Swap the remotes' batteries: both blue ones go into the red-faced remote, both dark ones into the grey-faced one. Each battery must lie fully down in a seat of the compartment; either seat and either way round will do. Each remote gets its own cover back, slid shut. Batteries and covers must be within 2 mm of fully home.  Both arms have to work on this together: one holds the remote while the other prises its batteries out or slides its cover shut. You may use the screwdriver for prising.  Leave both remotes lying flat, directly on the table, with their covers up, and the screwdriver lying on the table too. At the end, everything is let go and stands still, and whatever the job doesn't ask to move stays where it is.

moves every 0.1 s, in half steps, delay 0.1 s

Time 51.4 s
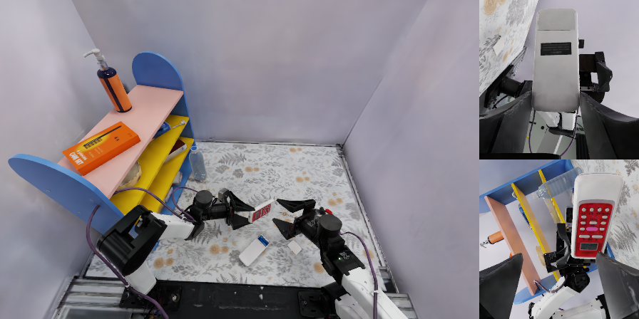C550 R539666334449529581490592461083 L516679336596521520513407535053

R501562474479492489500 L468518498584508538490
R499562482479494489500 L466522500584508538490
R499552484486494491500 L466528500582508540490
R499546486488496493500 L464532498580508542490
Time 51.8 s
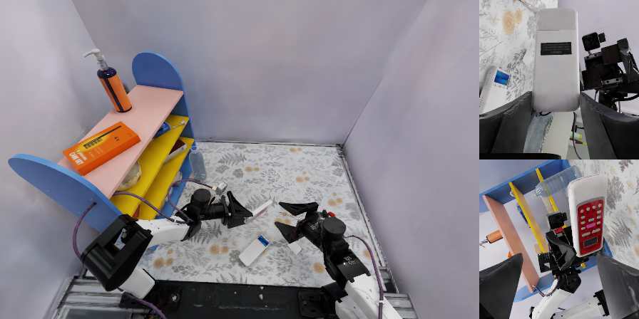C550 R539668332449533579491590457083 L513680335593526524528404496053

R499542488488496493500 L464534496580508542490
R500528492492496494500 L464536492580508542490
R500512496 L465538490580508544490
L467538490580508544490
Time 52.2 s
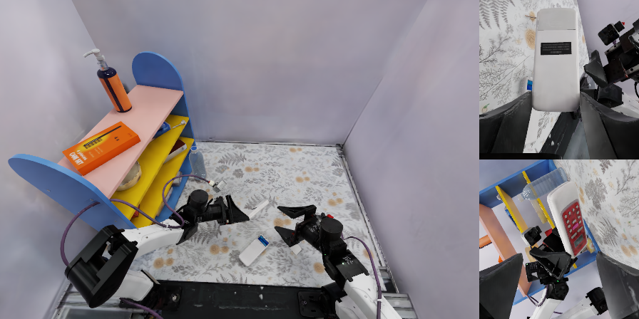C550 R539674331448539576496588452083 L509682334590531532542418461053

L468534492582508542490
L466532496582506542490
R492518504485498485490 L464530496582506542490
R480538509466496470490 L466524500584504540490
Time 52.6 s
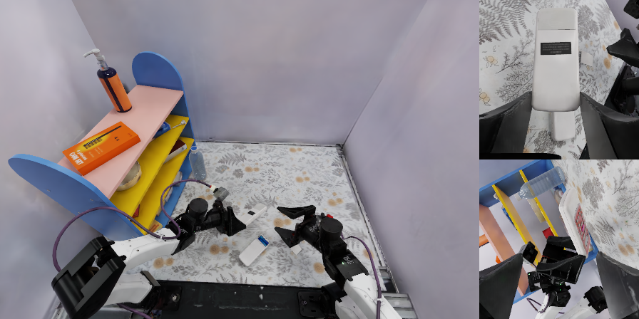C550 R539674331448539576496588452082 L506685332586534538551442436053

R469544516456492458482 L468518502586504538490
R461532520458490456489 L470514505588504536490
R467528520462492454482 L476518501574506532490
R473530515462492454489 L480522497559506527490
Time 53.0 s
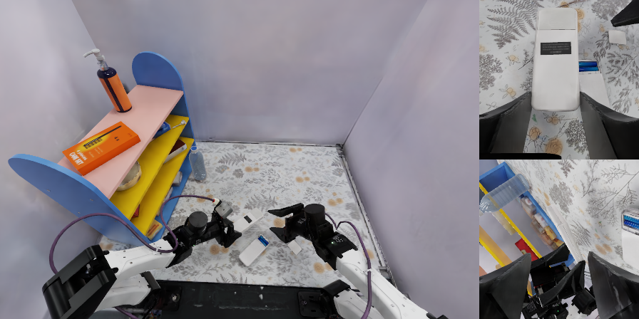C550 R533682333452564560514573433063 L502691328582536545554478419053

R473526515462492454483 L482522501539504520490
R475528515462492454489 L484524507523500515490
R477530511460492456483 L487526511511498511490
R476530509462490456490 L488536509503498512490
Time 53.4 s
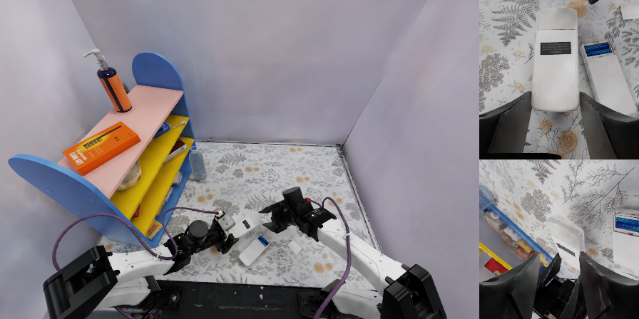C550 R526687337466585540534551421041 L500696326580537547551497414053

R480528505462490458485 L490542502499498512490
R482528501464490458491 L490544502499498512490
R484526501466492460486 L492536504500498510490
R486526503468492462492 L494530506502498506490
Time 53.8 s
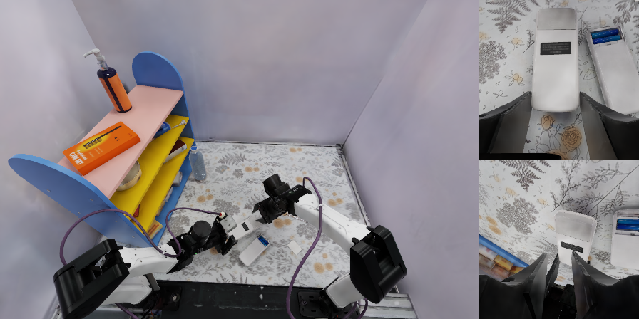C550 R520692341479595521546529416025 L499703326577545545552497414053

R492528498474494467494 L494530504504498504490
R500530494481496473500 L494534502504500504490
R509532486485498479500 L494526500
R511532487487500483500 L494510504
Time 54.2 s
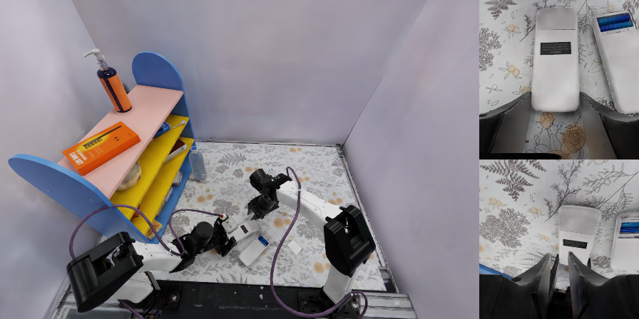C550 R517697342488599510550515415019 L499708326576547545552498415053

R510532492489500485500 L494504502
R508532492489500485500 L492504502
R506520494493500486500 L494504500
R504506498497500488500 L494504500
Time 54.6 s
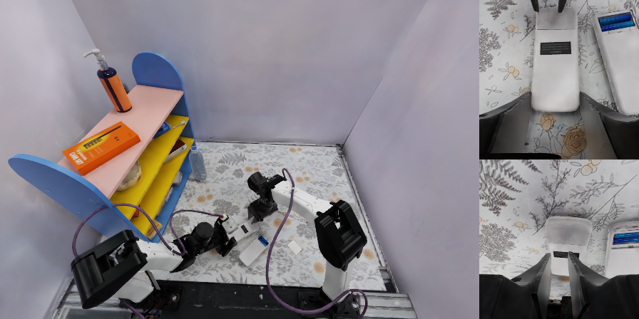C550 R518703341492600503551507414019 L499708326576546545552498414053

R502494500502498492500 L494504500
R502490502502498492500 L496504502
R502492500502500492500 L496502502
R502492500502500492500
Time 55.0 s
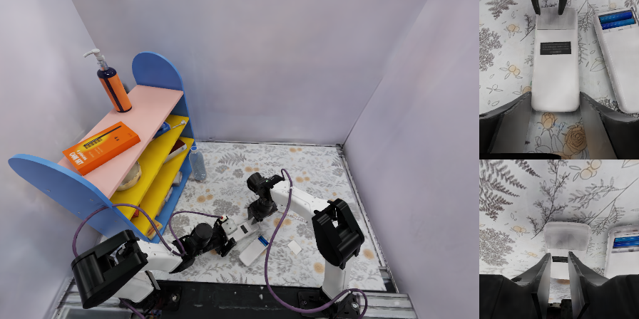C550 R518704341493600503551506414019 L499708326576546546551500414053

R504496498502500492500
R506500496
R506502498
hold
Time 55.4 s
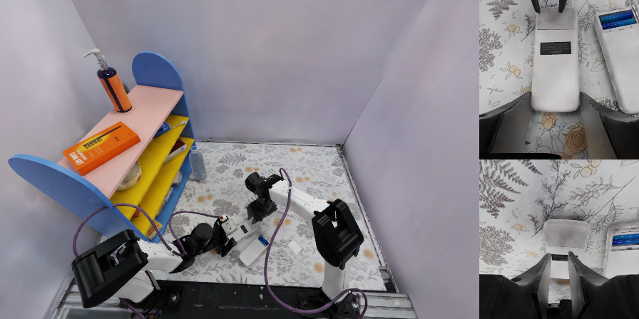C550 R519703340497600504552505415019 L499708327576546546551500414053

hold
hold
hold
hold
hold
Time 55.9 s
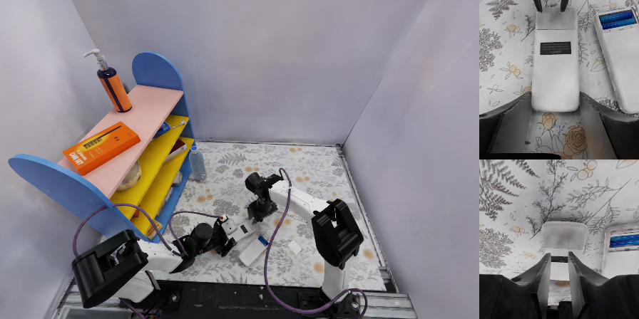C550 R519703340497600504552504415019 L499708327576546546551500414053

hold
R496498500
R494498498
R494498498
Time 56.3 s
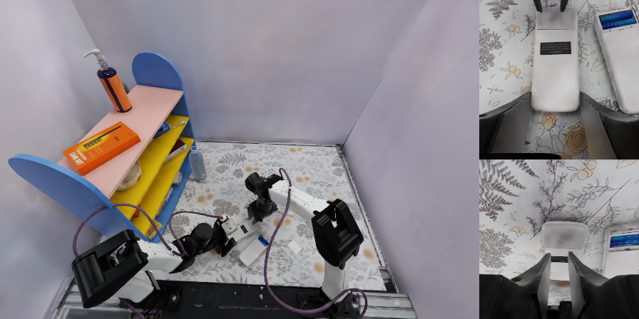C550 R519703340497600504552505414019 L499708327576546546551500414053

R496500498
R498500498
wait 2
R502512496496500498500
R504524494492500496500
R506534490490500494500
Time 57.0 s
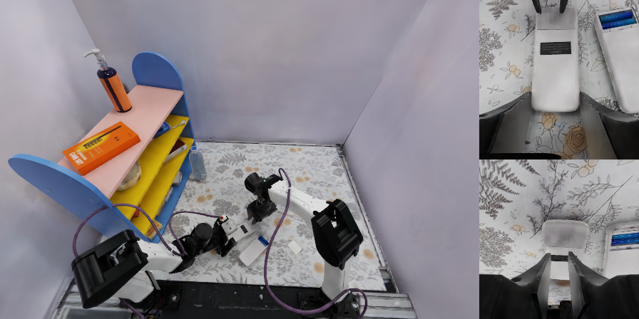C550 R518703340498600503552504414019 L499708326576546546551500414053

R506540490488500495500
R506538490490500494500
R506536490490500494500
R505542488488500495500
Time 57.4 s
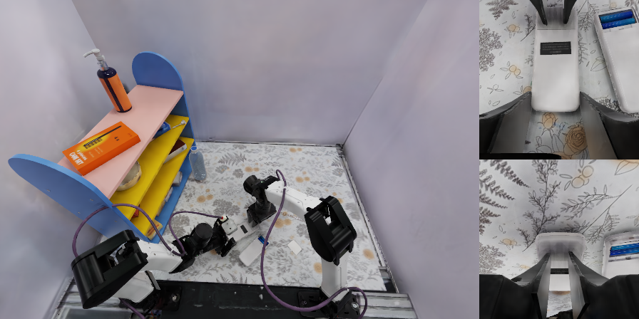C550 R519708339501600499552499414019 L499708326576546546551500414053

R509552484486500491500
R509552484486500493500
R509550484488500493500
R509550484490500492500
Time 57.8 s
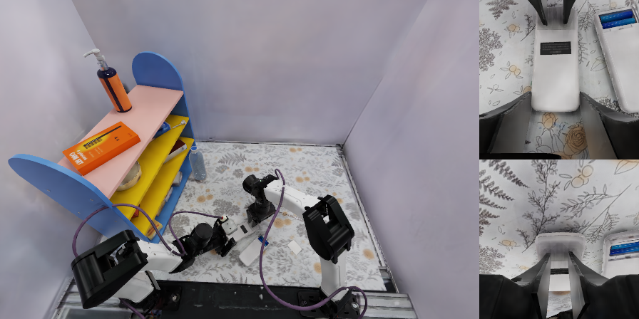C550 R519708339502600497552497414019 L499708326576546546551500414053

R509550484490500494500
R515550487490498494500
R522550491490498494500
R528550493490498494500
R532550496490498492500
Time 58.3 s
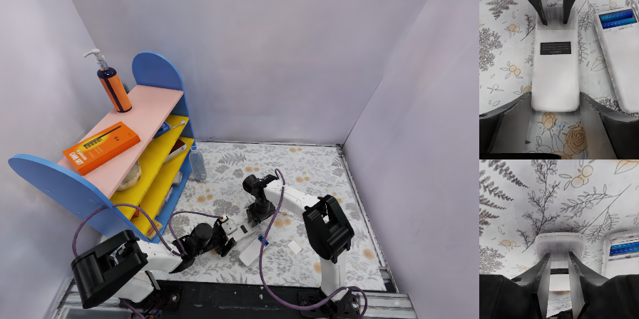C550 R519708339501600496551496414019 L499708326576546546551500414053

R534550496490498492500
R540550500492498490500
R540550500494498490500
R544550502495498488500
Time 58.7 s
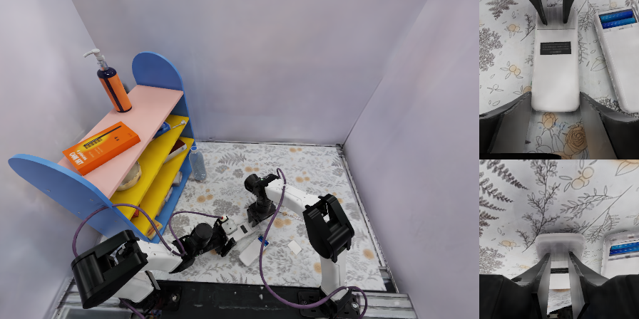C550 R519708339498600494552496414019 L499708326576546546551500414053

R548550504495498486500
R546550504495498486500
R552548505495498486500
R557548509497500484500
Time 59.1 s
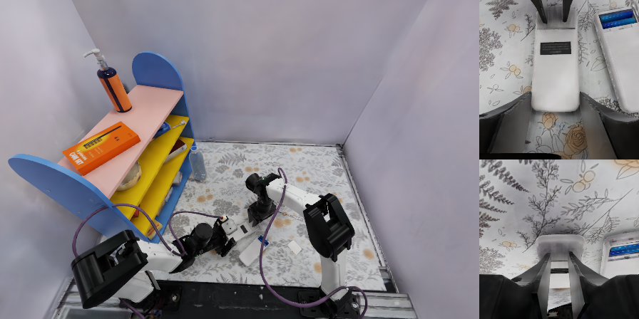C550 R519708340497600493552496415019 L499708326576546546551500414053

R557548509497500482500
R554548507499500482500
R552548505499500482500
R552548505499500482500
